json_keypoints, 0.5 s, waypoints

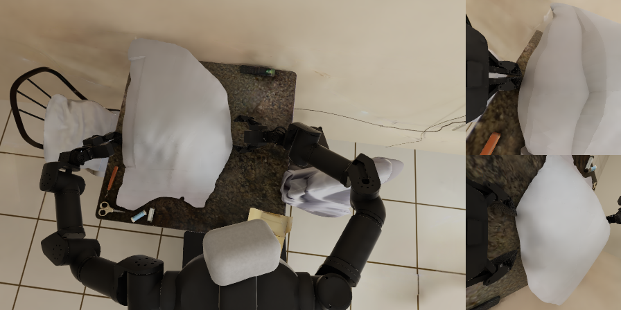R 555 17 38, 28 72 -63, 93 -3 37, 92. L 544 487 19, 57 -39 -72, -82 -23 -53, 0. Camera 131 11 1278, 26 0 -97, 1 -100 0
{"right": {"points": [520.8, -69.2, 114.3, 502.9, 18.9, 17.3, 606.3, 15.3, 59.1]}, "left": {"points": [474.6, 532.8, 105.6, 535.4, 484.3, 13.7, 551.7, 488.9, 24.3]}}

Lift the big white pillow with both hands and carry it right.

{"right": {"points": [520.7, -14.2, 115.3, 502.5, 74.3, 18.4, 606.5, 70.7, 60.6]}, "left": {"points": [475.9, 485.1, 107.4, 536.5, 435.7, 15.8, 552.9, 440.1, 26.5]}}
